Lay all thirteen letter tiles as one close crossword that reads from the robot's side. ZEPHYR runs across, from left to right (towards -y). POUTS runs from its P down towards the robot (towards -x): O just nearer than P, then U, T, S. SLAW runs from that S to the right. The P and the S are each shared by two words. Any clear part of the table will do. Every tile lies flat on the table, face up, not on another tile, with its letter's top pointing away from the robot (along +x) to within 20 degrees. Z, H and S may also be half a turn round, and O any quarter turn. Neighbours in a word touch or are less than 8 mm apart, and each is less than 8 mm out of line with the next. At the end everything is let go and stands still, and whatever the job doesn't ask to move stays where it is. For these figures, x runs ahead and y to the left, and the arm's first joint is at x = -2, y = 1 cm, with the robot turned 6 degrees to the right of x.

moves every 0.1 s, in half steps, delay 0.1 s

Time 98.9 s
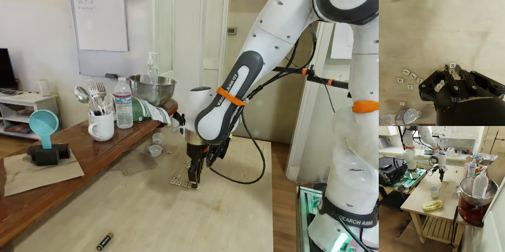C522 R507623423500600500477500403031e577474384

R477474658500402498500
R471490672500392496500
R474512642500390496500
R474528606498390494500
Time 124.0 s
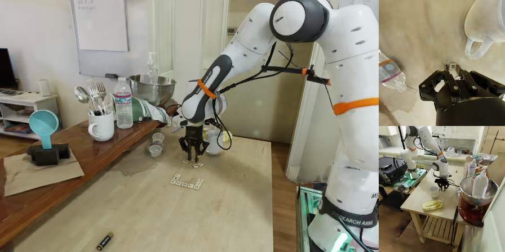C522 R507626468501600500591499459027e568485403

R500498496500500500483
R502498496500500500493
R502498496500500500493
R502498496500500500493
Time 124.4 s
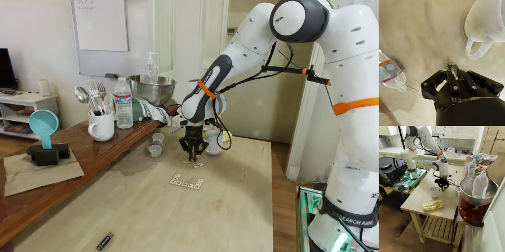C522 R507626467501600500591500459017e568484403

R502498496
R504498496
R504498498
R504498498
R504498498
R504498498
R504498498
R504498498
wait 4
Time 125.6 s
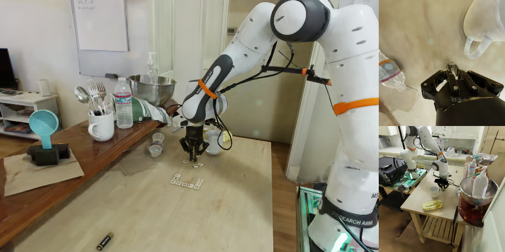C522 R507626467501600500591499459017e569484402

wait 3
R498492502
R498486502
R498480502
R500476500
R502478498500504498490
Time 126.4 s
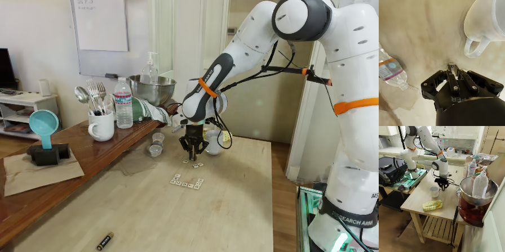C522 R506624468499600501591501459017e570483402

R506480494498508496490
R505484490498520496490
R503488486498532496490
R501490480498548496490
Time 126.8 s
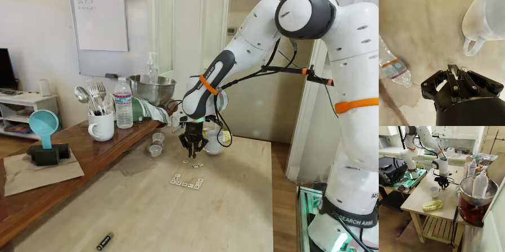C522 R506622468498600502588502452017e570482401

R499492474496560494490
R494492468496576494490
R492492466496588496490
R488492463496602496490
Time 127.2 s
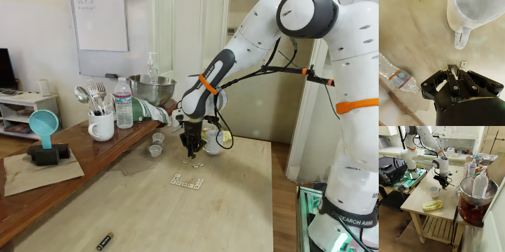C522 R504621465499600502567502426017e570482399

R486492459496610498490
R486494457496616498490
R485494455496620498490
R486494457496622496490
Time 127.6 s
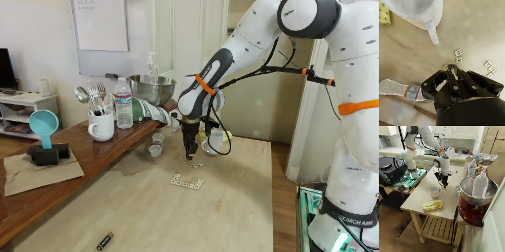C522 R501620459499600501516501401017e568481395

R486494457496622496490
R486496459496622498490
R486496459496622498490
R486498459496620498490
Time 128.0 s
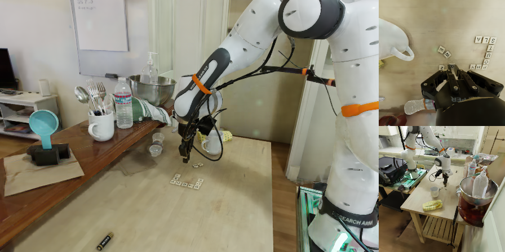C522 R499620454499600501455500411017e567481391

R486498459496620498490
R486500461496622498490
R486500463496622496490
R488502469496616496490e489502481
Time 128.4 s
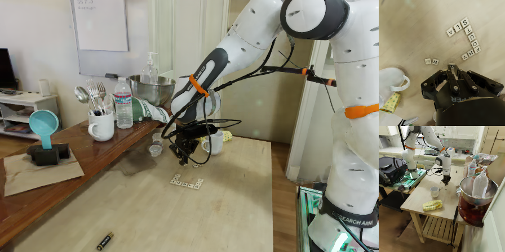C522 R496620448498600500412499453017e565481387

R488504473496608496490e489504483
R491506478496596496490
R493508482496586498490
R495510486498572496490
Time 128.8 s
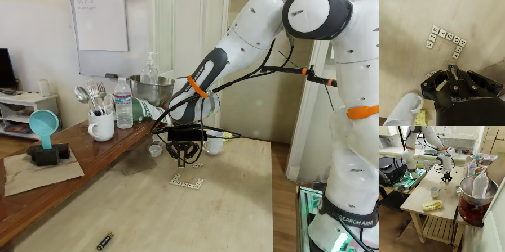C522 R494620445498600500400498503017e565481385

R495514490498560496490
R496518496500544496490
R496520498500532496490
R496522502500520496490
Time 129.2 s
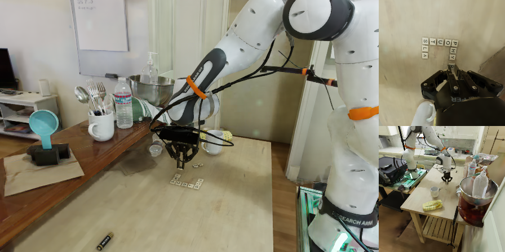C522 R494621443498600499404499527017e564481384

R496520502500512496490
R494520504502506498490
R492518504
R490516503
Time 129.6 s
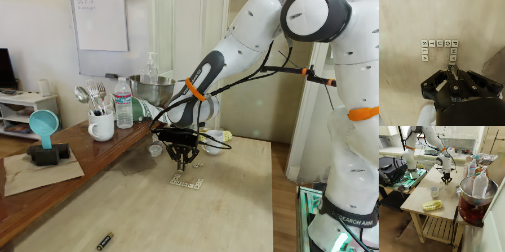C522 R495623443499600499405499530017e563482384

R490516503
R490514501
R490514501
R490514501
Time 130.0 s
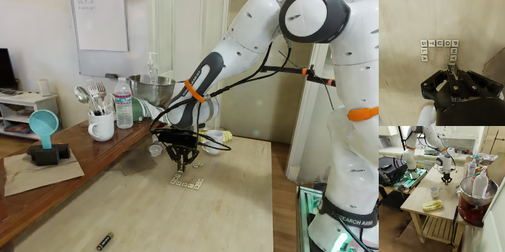C522 R495623443499600499405499530017e562482383

R490514501
R490512501
R490512501
R490510501
R490510503
R492506504
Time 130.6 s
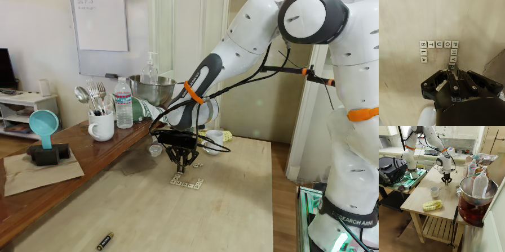C522 R494625442499600499405499531017e561483383

R494502508
R496500508
R498498504
hold
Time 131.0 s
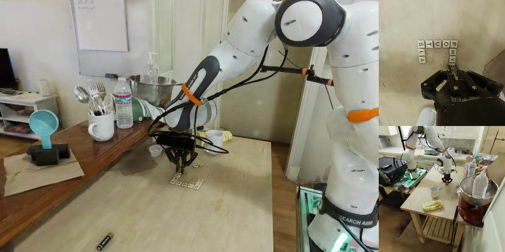C522 R493625443499600500405499531017e560484383

hold
R502498496
R502498496
hold
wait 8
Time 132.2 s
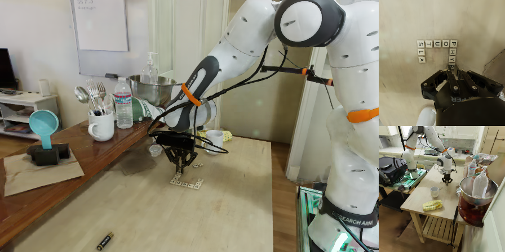C522 R494626443500600500405500531017e560484383

hold
R500498500498500500514
R500498500498500500514
R500490500500500500514
R498480500
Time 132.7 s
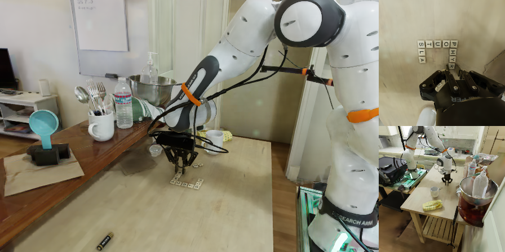C522 R494625443500600499405500531031e560484382

R515472513500516500500
R529468526500530500500
R557474553500560500500
R580482570500584500500
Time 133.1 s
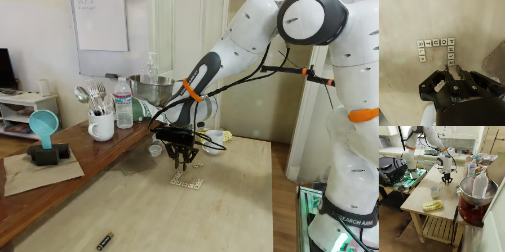C522 R496621447499600499411499545031e562483383

R582496564500600500500
R571508550500608500500
R545516520498592500500
R524520501500574500500
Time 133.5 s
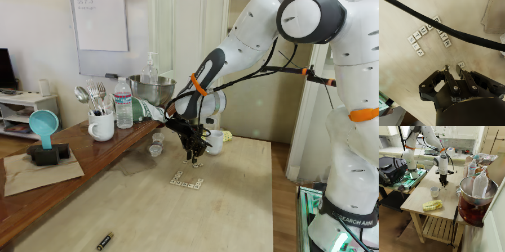C522 R507620457499600499445500584031e564482384

R512524491500544498500
R508524492502524498500
R508524498504510498500
R510522501504504498500
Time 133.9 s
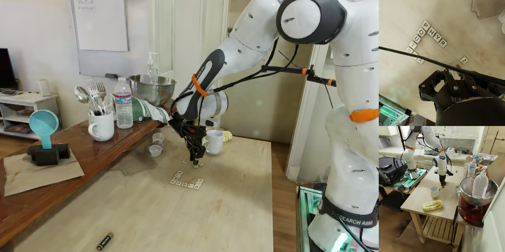C522 R508622455499600498461501592031e563482383

R510520503
R510518503
R508516504
R506514506
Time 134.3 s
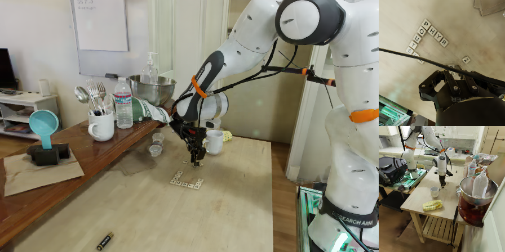C522 R509623454500600497462502593031e563482383

R504512506
R502512508506500502500
R502510506
R502508504
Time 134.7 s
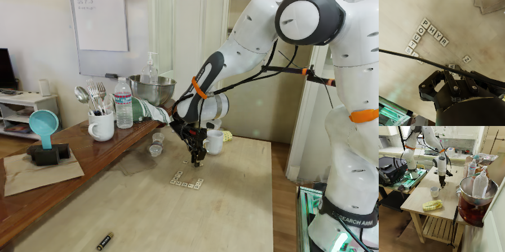C522 R509624455499600499463501593031e563482383

R500506502
hold
hold
hold
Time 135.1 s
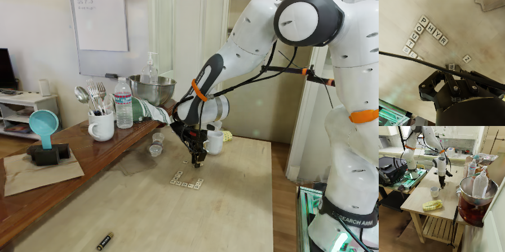C522 R509625455499600500463499593031e562483383

hold
hold
R498502502
R498506504
R498508504
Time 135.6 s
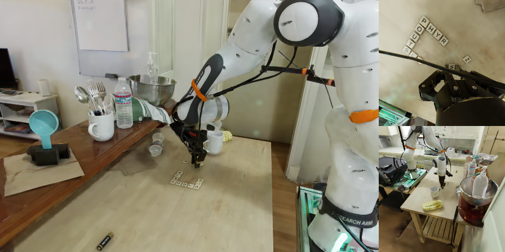C522 R509625455499600500462499593031e562483383

R498510506
R498508506
R498506506
R498504506
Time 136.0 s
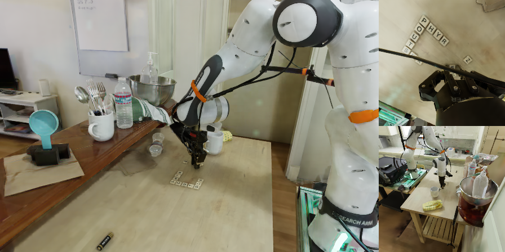C522 R509626455499600500462499593031e561483383

R498502506
R498500506
R496500504
R498500502
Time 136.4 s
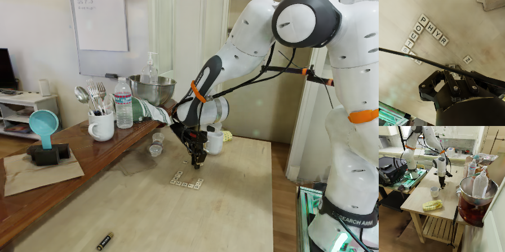C522 R509626456499600500462499593031e561483383

hold
R500500498
R502498498
R502498498500498498479
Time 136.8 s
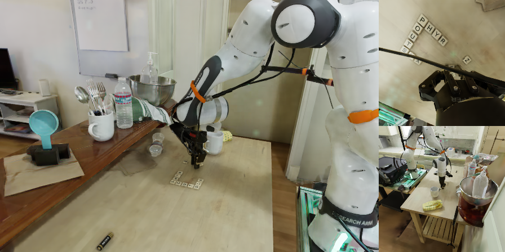C522 R509626456499600500462499593031e561483383

R502496498500498498479
R502496498500498498483
R506492496500500498493
R506492496498500498493
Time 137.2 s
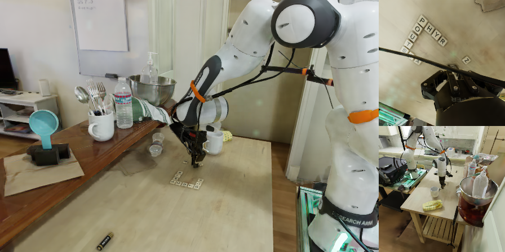C522 R509626456499600500462499592017e561483383

R506492496498500498493
R506492496
R506492496
R506492496
R506492496
R504492496
R504494496
R502494494
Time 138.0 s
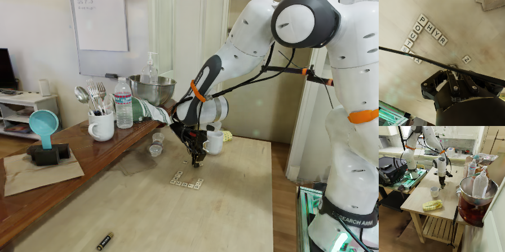C522 R509626456499600500462500592017e561483383

R500496494
R500498496
R502500496
R504502498
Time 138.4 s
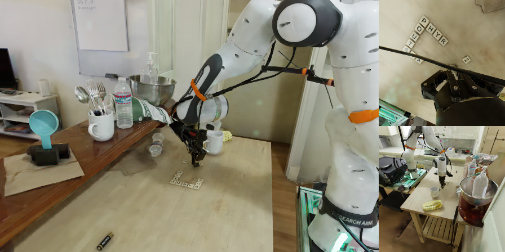C522 R509625455499600499461500592017e561483383

R504502498
R504502498
hold
hold
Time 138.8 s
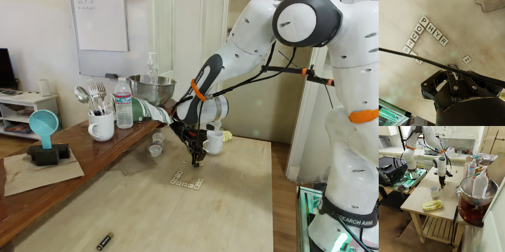C522 R509625455500600499462500592017e562483383

hold
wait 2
R498492502502498500490
R498486502
R500482502
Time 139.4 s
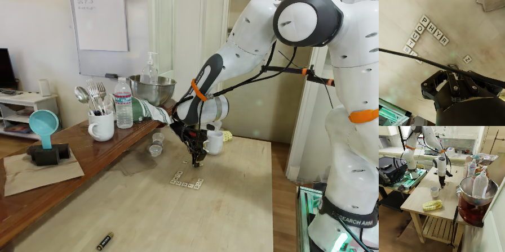C522 R509624455500600500461500592017e562482383

R500482500
R507480480502486500490
R514476459500472500490
R524480423500440500490
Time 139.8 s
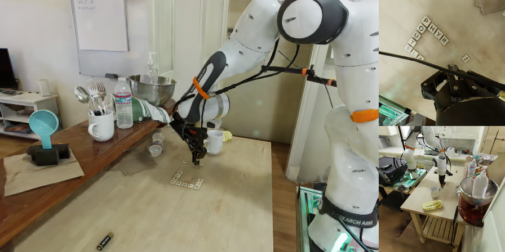C522 R510622454501600501457499590017e566480382

R530484396498412502490
R530496398498392504490
R527504410496384506490
R517510445498402508490
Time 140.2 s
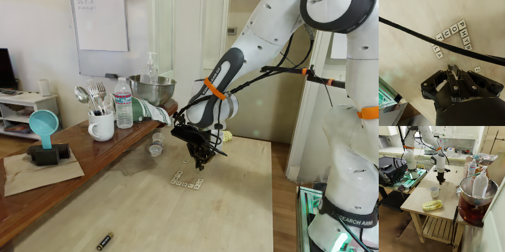C522 R514621439502600500420502561017e573476381

R509512475498420506490
R502512498500450506490
R498512508502470504490
R495512510502484504490
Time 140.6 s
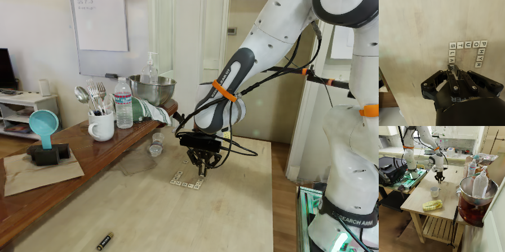C522 R516623434501600499406501534017e577474381

R495514510502492504490
R493514510502494504490
R495514510
R495516510
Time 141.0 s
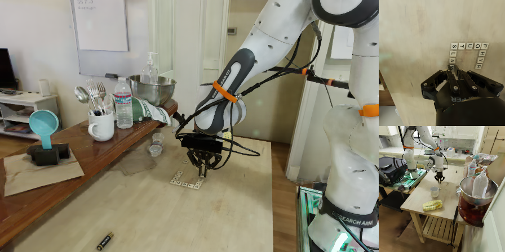C522 R516623434500600499405501531017e577474381

R495516510
R493514512
R493514514
R493514514
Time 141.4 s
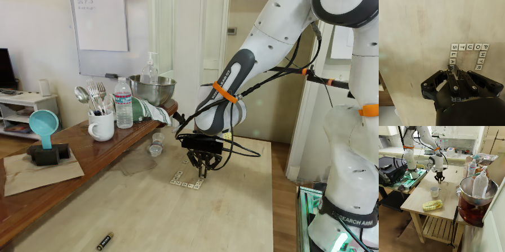C522 R516623433500600499405500531017e576474381

R495514516
R495512516
R497512514
R497508510
R494504506
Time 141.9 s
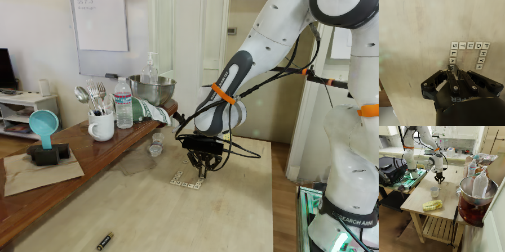C522 R516625435499600500405499530017e575475381

R492500504
R494498502
R496498502
hold
